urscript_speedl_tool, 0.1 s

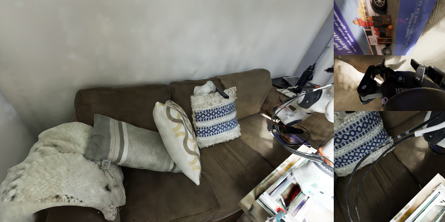R 1029 818 937, -1 92 39, -100 0 -1, 88. Camera 986, 2 56 83, 100 -4 0

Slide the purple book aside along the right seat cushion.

speedl(in_tool([0.008, 0.002, 0.016, 0.00, 0.00, 0.00]), a=5)
rq_move(1)
